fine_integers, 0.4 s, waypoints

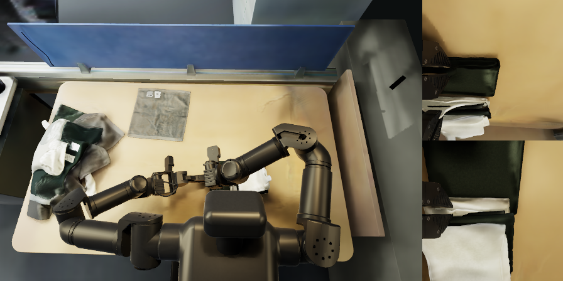R 248 -46 77, 4 -36 -93, 12 -93 36, 9. L 274 73 33, 14 -84 -53, 8 -52 85, 9. Camera 25 49 1200, 36 1 -93, 2 -100 0
24801,-4635,7710,27689,1707,284,916,27422,7272,3277,21244,1731,1067,910

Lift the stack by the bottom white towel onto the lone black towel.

24863,-4619,7825,27680,1718,333,0,27482,2149,3093,20592,1685,1055,0
